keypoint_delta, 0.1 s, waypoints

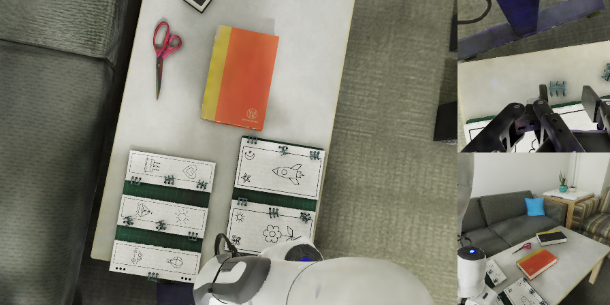R 113 902 -242, -10 95 -28, -94 0 34, 42. Camera 965, 5 100 5, 100 -5 0

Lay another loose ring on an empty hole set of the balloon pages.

R501514499503501500495501503
